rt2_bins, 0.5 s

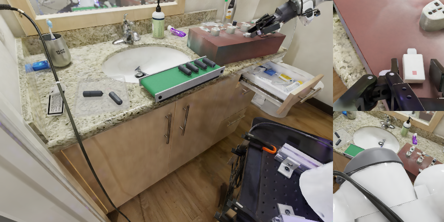R 563 310 108, -29 71 -65, 93 38 0, 42. Camera -309 314 354, 65 30 -70, 45 -89 4

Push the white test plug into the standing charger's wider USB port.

0 128 128 129 129 129 128 250
